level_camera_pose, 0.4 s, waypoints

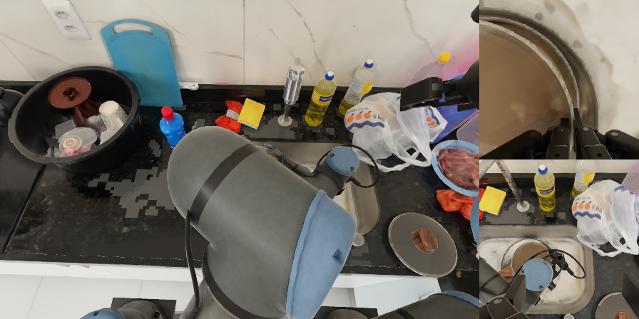R 312 343 294, 2 88 47, 100 -1 -3, 88. L 230 872 319, -5 100 2, 66 4 -75, 4. Camera 786, -1 87 49, 100 2 0
R578586323502588547600499497088 L558718330495600502566504425004

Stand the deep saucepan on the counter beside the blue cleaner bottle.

L556698326486598510557516420000
